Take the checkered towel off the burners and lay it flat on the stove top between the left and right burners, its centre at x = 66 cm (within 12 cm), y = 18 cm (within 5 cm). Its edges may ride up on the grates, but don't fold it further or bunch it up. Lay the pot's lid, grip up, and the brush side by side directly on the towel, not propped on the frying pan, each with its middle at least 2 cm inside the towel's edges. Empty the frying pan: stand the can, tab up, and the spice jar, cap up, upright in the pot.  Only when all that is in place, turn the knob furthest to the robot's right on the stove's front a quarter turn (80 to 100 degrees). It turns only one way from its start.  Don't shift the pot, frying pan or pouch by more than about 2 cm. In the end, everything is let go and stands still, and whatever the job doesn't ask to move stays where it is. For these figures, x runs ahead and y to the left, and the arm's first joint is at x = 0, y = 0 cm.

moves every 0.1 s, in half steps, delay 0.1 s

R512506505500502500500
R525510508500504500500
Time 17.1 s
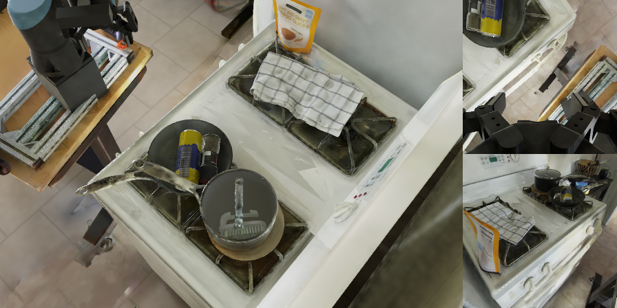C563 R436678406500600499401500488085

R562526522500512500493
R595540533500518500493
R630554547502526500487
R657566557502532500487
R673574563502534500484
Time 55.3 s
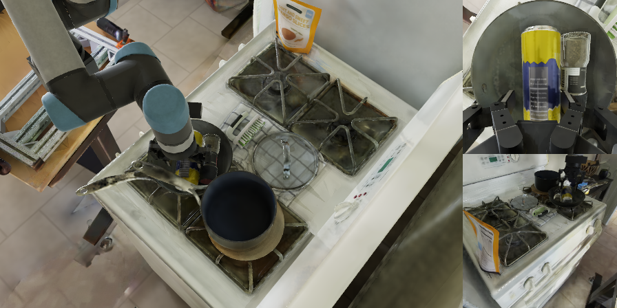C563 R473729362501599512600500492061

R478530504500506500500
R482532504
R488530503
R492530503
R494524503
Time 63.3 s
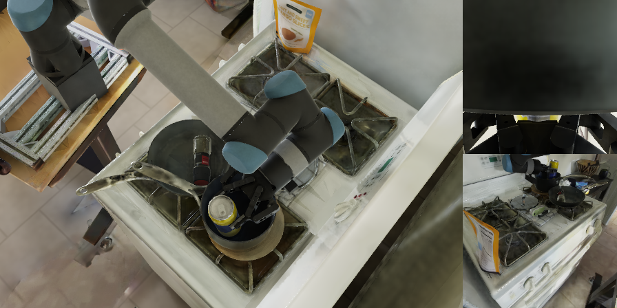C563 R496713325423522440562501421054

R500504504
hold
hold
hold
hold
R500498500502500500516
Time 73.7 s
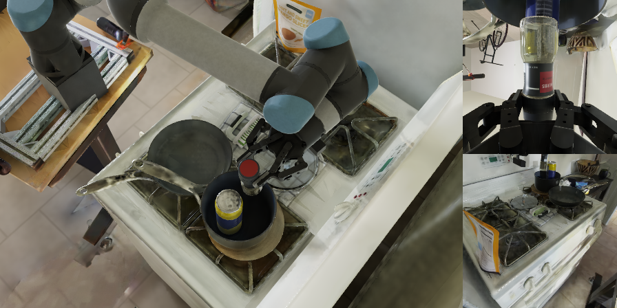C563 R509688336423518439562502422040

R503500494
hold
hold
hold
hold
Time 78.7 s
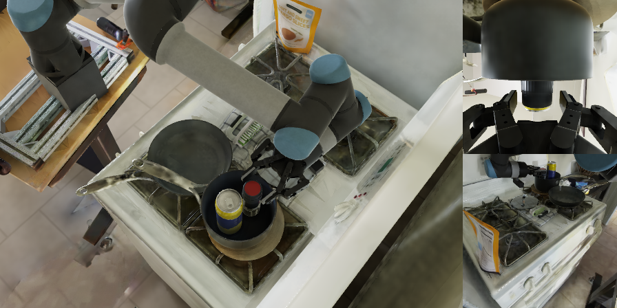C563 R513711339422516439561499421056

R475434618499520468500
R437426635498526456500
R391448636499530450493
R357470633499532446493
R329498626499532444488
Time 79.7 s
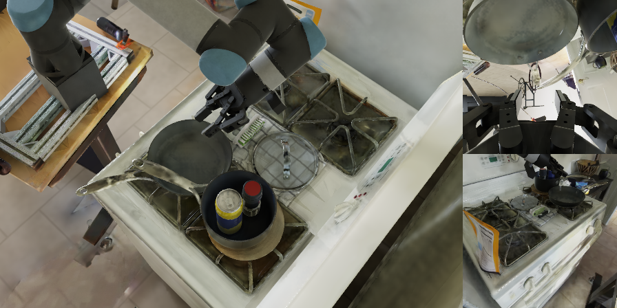C563 R482703374425552460532475408043

R298556595498538436489
R299564589499540432491
R302580575497546421491
R307594564496550413494
R321616543495556401500
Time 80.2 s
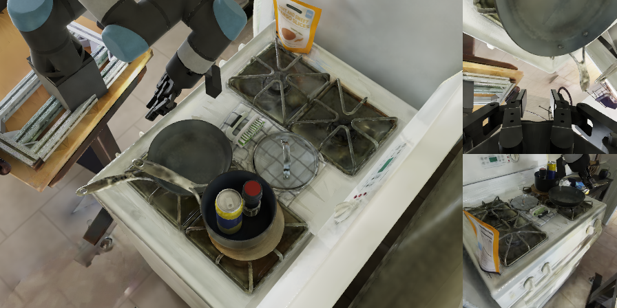C563 R451711387440575473503468405031

R333632526496560393500
R358652511495564387500
R378664498495564385500
R408662491494560393500
R433654488493556401500
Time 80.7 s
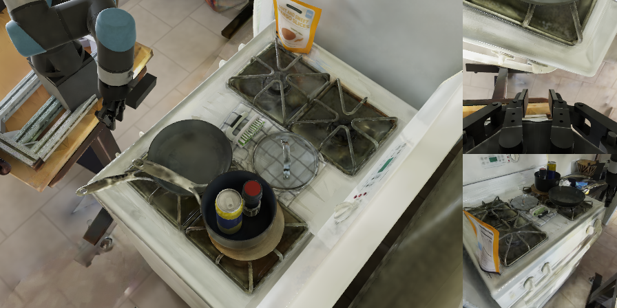C563 R427732391482597485457479412028

R457622490493544423500
R473594491494534441500
R484560494496522461500
R490536497498514478500
R494520499499508488500
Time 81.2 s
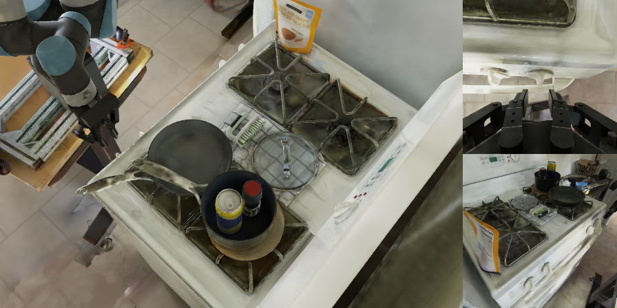C563 R420749389517597482435497424028

R498510500501504494500
R498506500
R500504500
hold
hold
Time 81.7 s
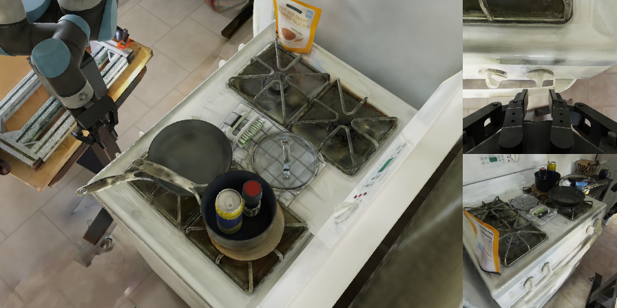C563 R419751389520596481433500426028

hold
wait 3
R500508496
R501516490
R503534486
R507550485
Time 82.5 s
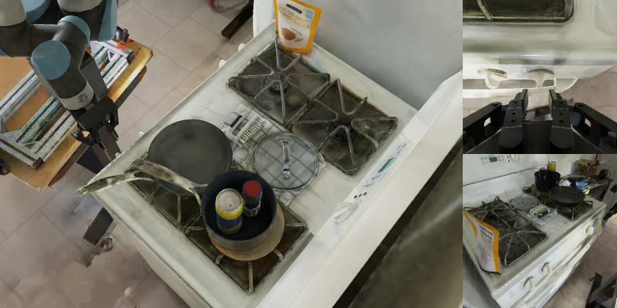C563 R420752389521596482433500426028

R511556487
R513558489
R516548498493496505500
R518536506489492511500
R517524510478486520500
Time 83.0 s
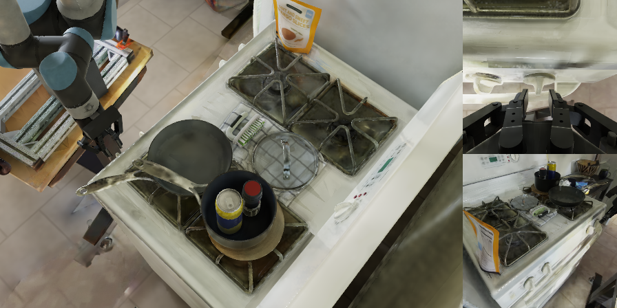C563 R421760387520596481433499426028

R513516513471480529500
R511510515462476539500
R509508515456472544500
R508508517451468550500
R508508517448466555500
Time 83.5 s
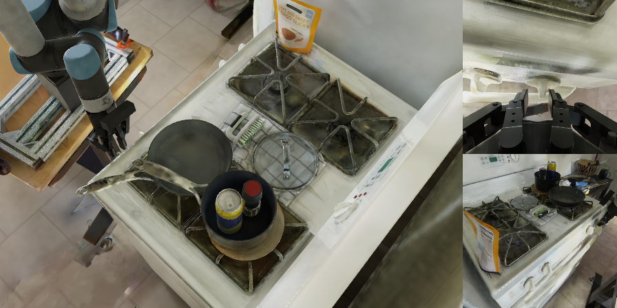C563 R423762389508594468443477421028

R506510517446466557500
R506512519446466559500
R504514516446472557500
R504514516449476553500
R503514514451482548500
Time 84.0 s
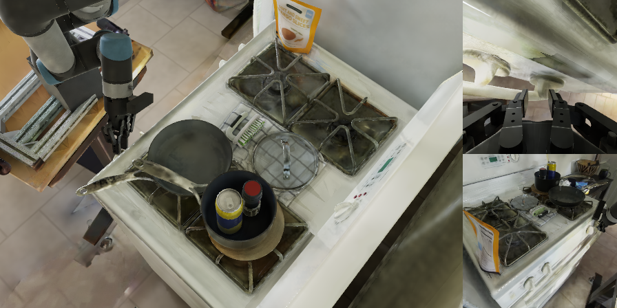C563 R424764390489581443468443425028

R503514512454484544500
R501514510460488536500
R501512508467490531500
R499508506476494522500
R500506504485496513500
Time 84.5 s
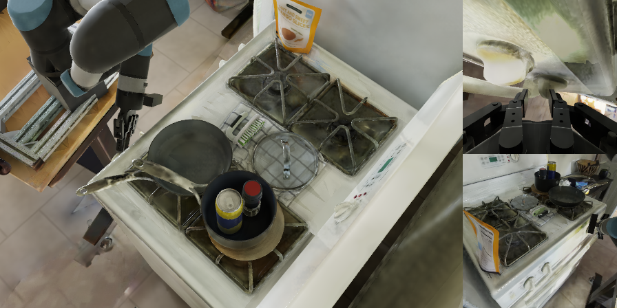C563 R424766392478563425488422438028

R503492510491498507500
R506480519
R504460520506504499500
R504442522514510497500
R498426516525516492505
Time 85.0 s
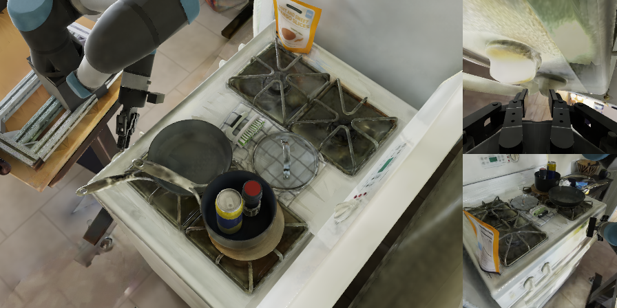C563 R425765394476559423492420441028

R493416511535522489505
R489412509539526488521
R485410507544528486521
R483418506539528488530
R483424506537526488528
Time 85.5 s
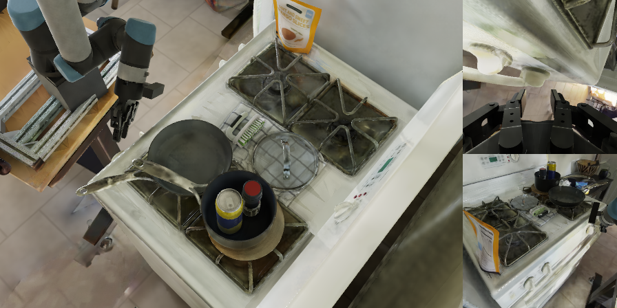C563 R425753395472572437481431430037

R485438507529520491524
R489450505523516492516
R494466503515510495510
R496478502508506497500
R498488500
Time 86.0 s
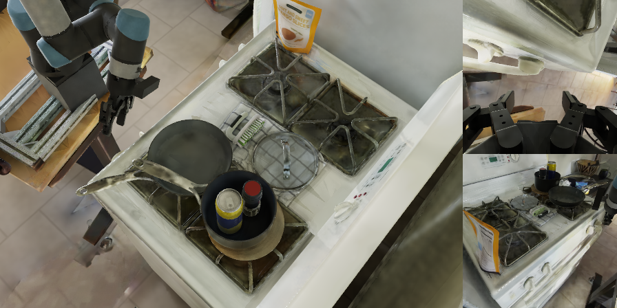C563 R423745395470582451471443423064

R500492498
R500496498
hold
hold
hold
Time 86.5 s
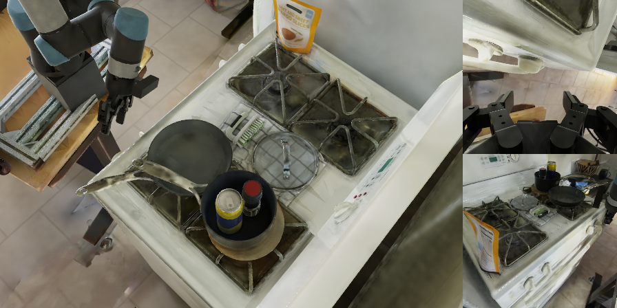C563 R423744395470583453470445422065

hold
hold
hold
hold
hold
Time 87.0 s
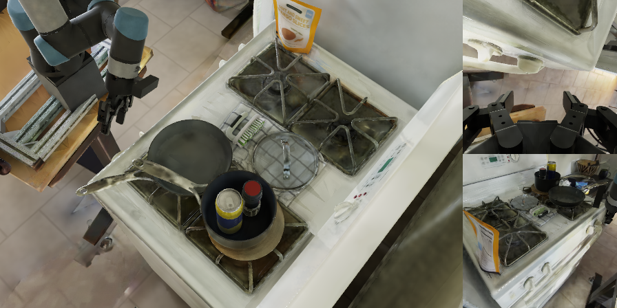C563 R423744395470583453470445422065

hold
hold
hold
hold
hold
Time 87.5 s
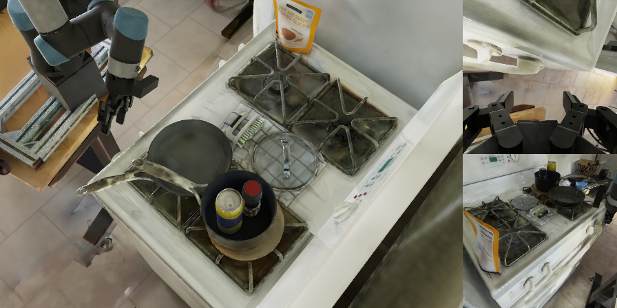C563 R423744395470583453470445422065

hold
hold
hold
hold
hold
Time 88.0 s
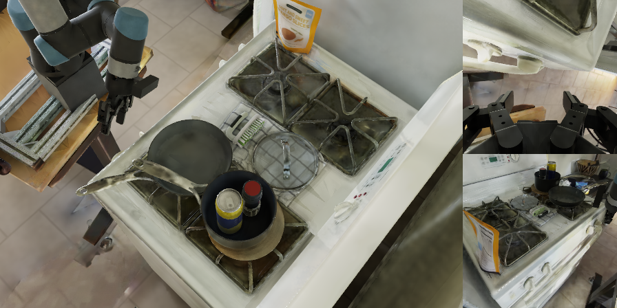C563 R423744395470583453470445422065

done
